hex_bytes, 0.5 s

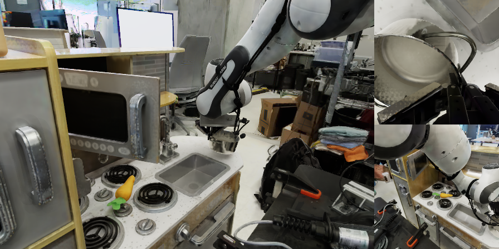R 111 399 899, 0 93 36, -100 2 -5, 6. Camera 476, 2 36 93, 100 -4 0

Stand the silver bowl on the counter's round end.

84180E8718068007F6FFF
